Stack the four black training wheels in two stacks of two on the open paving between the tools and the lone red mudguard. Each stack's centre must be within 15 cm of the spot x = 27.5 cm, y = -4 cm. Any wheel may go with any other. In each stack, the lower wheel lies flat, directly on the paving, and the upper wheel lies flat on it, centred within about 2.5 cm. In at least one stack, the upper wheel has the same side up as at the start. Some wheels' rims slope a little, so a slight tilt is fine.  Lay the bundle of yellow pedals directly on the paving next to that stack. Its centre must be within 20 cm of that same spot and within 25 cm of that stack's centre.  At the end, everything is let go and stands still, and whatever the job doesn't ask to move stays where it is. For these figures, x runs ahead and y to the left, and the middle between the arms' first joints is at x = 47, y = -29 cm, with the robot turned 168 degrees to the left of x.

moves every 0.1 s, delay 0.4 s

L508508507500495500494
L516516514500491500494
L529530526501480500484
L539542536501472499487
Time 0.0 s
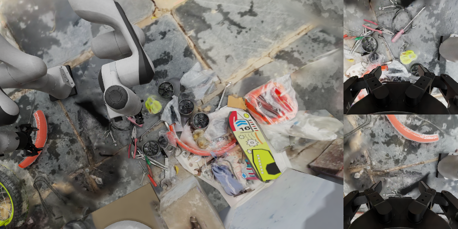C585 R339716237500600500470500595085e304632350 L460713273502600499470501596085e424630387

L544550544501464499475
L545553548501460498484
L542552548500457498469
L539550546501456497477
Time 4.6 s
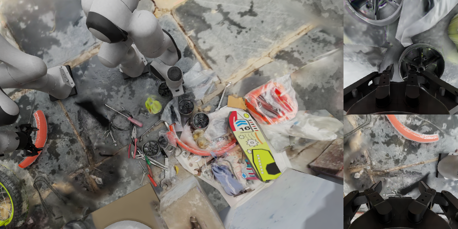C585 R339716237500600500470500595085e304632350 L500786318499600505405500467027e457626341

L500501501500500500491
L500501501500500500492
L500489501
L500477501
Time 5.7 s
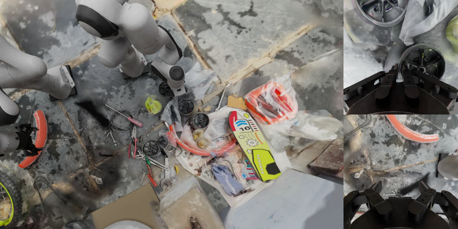C585 R339716237500600500470500595085e304632350 L503776317498600507406500466008e445623347

L417488445
L414494453
L413495459
L412495465
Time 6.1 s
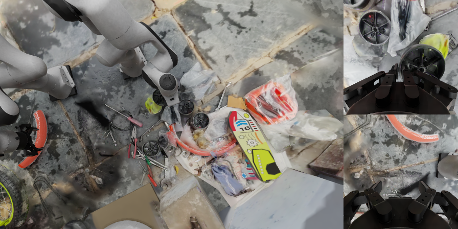C585 R339716237500600500470500595085e304632350 L489762297500600505405502468008e428622356

L411494469
L409493474
L407493477
L405493484
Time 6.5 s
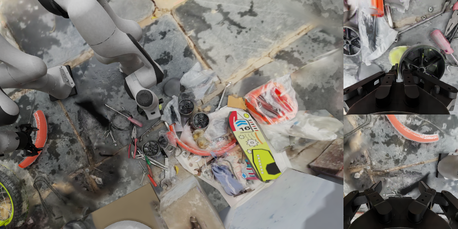C585 R339716237500600500470500595085e304632350 L468762284500600505405502468008e424623357

L404494489501499503492
L403495497502499503492
L403496502502499503492
L403497510502499503492
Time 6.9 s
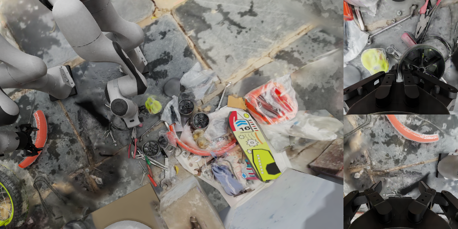C585 R339716237500600500470500595085e304632350 L443762274501600504405502468008e422623359

L404497515502499503492
L406499523503499503492
L408501528503499503492
L412509534503499502492
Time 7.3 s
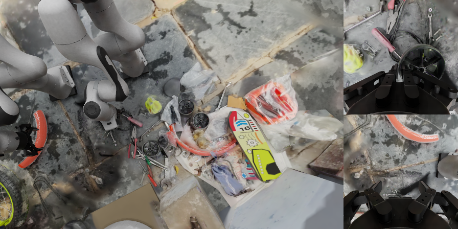C585 R339716237500600500470500595085e304632350 L416761272501600503405502468008e420624360

L415517538503499502492
L428533536502498502492
L441547533502499502492
L462552524503499503492
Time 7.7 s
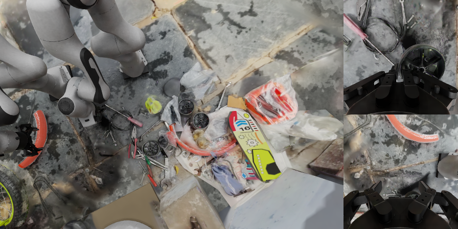C585 R339716237500600500470500595085e304632350 L386762277501600503405502468008e418624358

L474552515505498505492e529518381
L482546510506497506492e524521398
L488540509507497505492e515523419
L491531509506498503492
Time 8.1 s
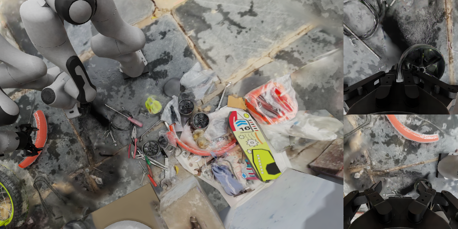C585 R339716237500600500470500595085e304632350 L369771286504600500405504469008e419625345

L492521507504499501492
L493511503
L495505501
L497501500
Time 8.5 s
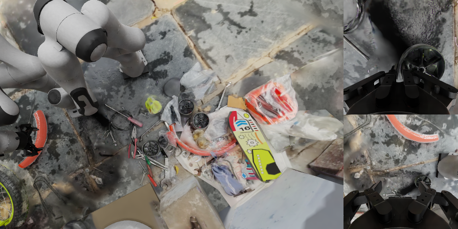C585 R339716237500600500470500595085e304632350 L366782288499600503405500468008e424628323

L499500499
L499500499
hold
hold
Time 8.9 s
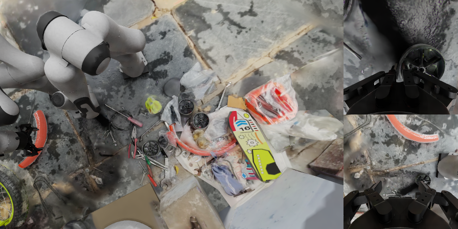C585 R339716237500600500470500595085e304632350 L365786289497600507406500467009e424632314

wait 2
L499500499499500499522
L499499499499500499522
L499498500499500499520
L499498501499501499511
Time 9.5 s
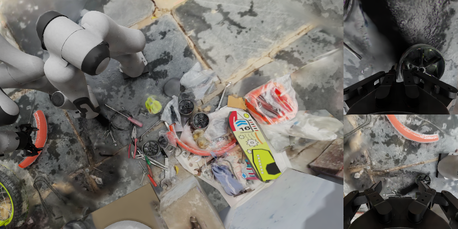C585 R339716237500600500470500595085e304632350 L365786289498600506406500467009e424632314

L500484501
L500470501
L511448498499498498500
L529431494497497495500
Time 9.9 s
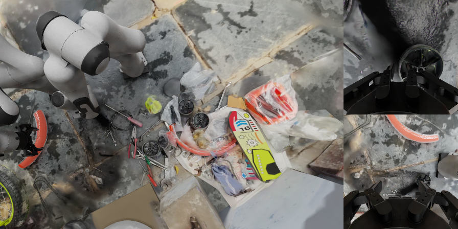C585 R339716237500600500470500595085e304632350 L364786289497600506406499467029e424632315

L560431489496495492500e455483681
L583430487495493492500e458494684
L599436483494491494500e467503666
L606443479492490496500e476511639
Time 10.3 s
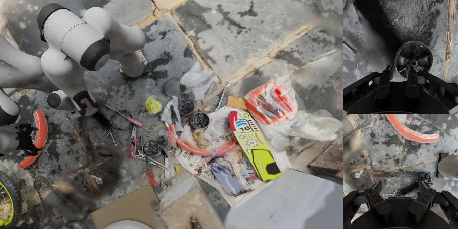C585 R339716237500600500470500595085e304632350 L359777288492599509407495464029e424628325

R511503505500497500500 L607456478491489497500
R521507510501495500500 L602474485493489497500
R542513519502488499500 L597490493497488499500
R558519527503484499500 L594498495500488500500
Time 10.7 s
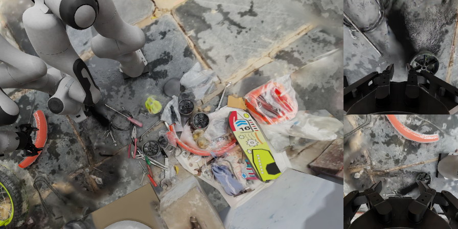C585 R339716237500600500470500595085e304632350 L381764281497599510411502454029e418624352

R570525532503478499500 L593500496501488500500
R576529534504474498500 L593500495501488499500
R578531535504471498500 L591499495500487499500
R577532534505469498500 L590501495500487500500
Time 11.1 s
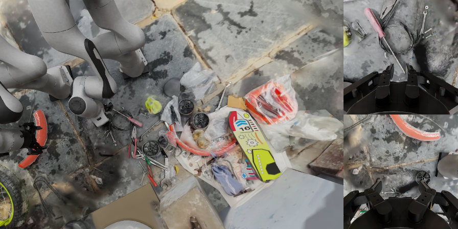C585 R346717240500600501465499594085e303632349 L408758275498600503417500444029e415626368

R577532533506467498500 L588502496500487500500
R578532533507465498500 L587503495500487501500
R580531531507464498500 L586503494500487501500
R582530530507463498500 L586503493500487502500
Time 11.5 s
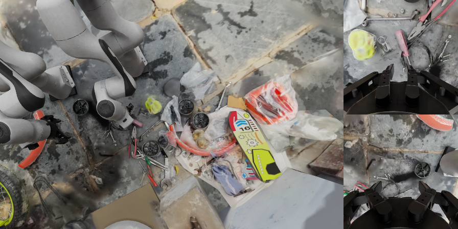C585 R368723250501600503442498581085e302630344 L436757272499600502427501431029e415625362

R583531530508463499500 L586503494500488502500
R584532530508463499500 L586504495500488502500
R585534531508463499500 L587504496500488502500
R585535531508463499500 L587504497500488502500
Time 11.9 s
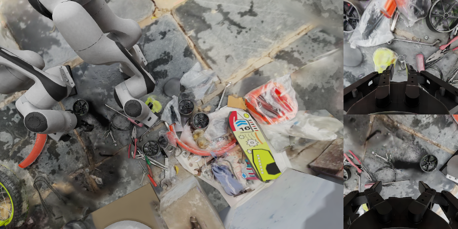C585 R392732263500600507415496552085e309625331 L468757271501600502441502419029e422623351

R585537531508463499500 L587504498500488502500
R585538530508464499500 L587505499499487502500
R584540528507465499500 L586507501499487502500
R584542527506466499500 L586509502500488502500
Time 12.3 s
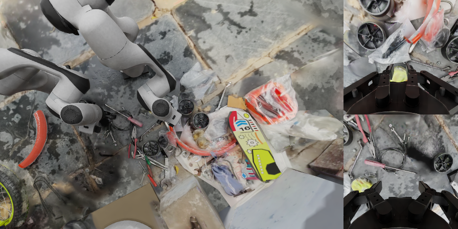C585 R412739272498599511402495521085e321624318 L492757271501600501452502412029e434623343

R581544526506469499500 L581517503500489503500
R579545525505472500500 L576523504501490503500
R569544521505477500500 L560533502501492503500
R561543518504480500500 L546539500501494503500
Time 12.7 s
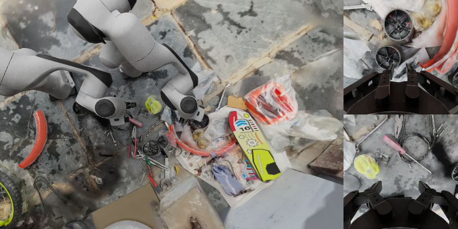C585 R435747282494599516401497485085e339628306 L520757273502600500464501407029e450625338

R545539512504485501500 L527539496501495503500
R533535508503488501500 L515535493500497502500
R520526503502491501500 L507523492
R512519501501494501500 L503512493
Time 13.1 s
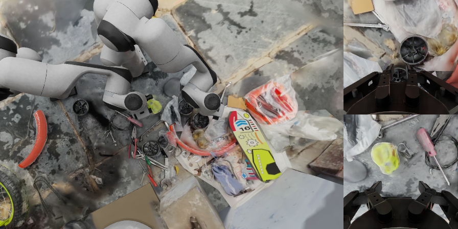C585 R457760291491598518409499458085e359639296 L545765278501600500475501403029e469631334

R507511500501496501500 L502503494
R505506500500497501500 L501497495
R504503500 L501495495
R503503500 L500495496
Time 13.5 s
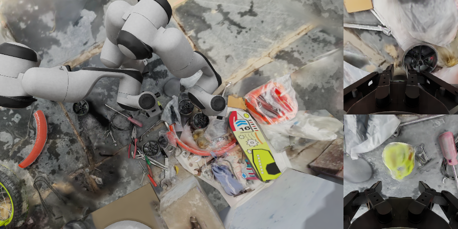C585 R464769293490598519413500450085e367646292 L548776277499600501477500403029e478637331

R503503501 L499496496
R502504501 L499496496
R502504501 L499496496
R502503500 L498497497
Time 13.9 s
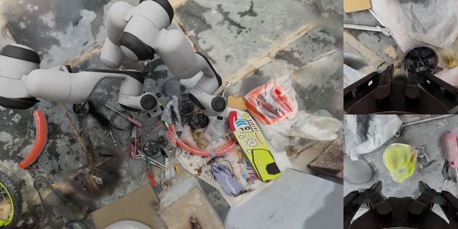C585 R464769293490598519413501450085e368648292 L549776277499600500478500403029e479638331

R501502500 L498497499
L498498501
L499498502
L499498502
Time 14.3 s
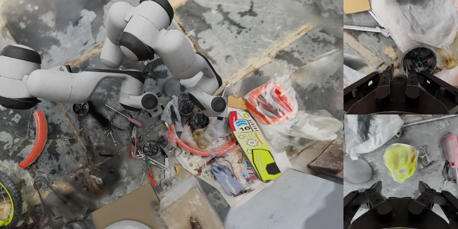C585 R465770293488598519414500448085e369648291 L549776276500600500477500403029e478638331

L499498502
L499498501
L498498501
L498498501
